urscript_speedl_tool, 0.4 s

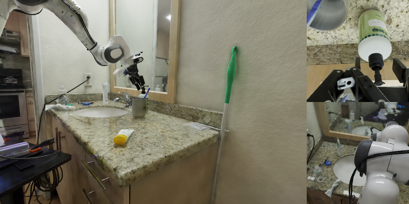R -78 68 1008, 39 87 29, -59 0 81, 56. Camera 228, 0 15 99, 100 -3 0

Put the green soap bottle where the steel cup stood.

speedl(in_tool([0.000, 0.000, 0.014, 0.00, 0.00, 0.00]), a=5)
rq_move(94)
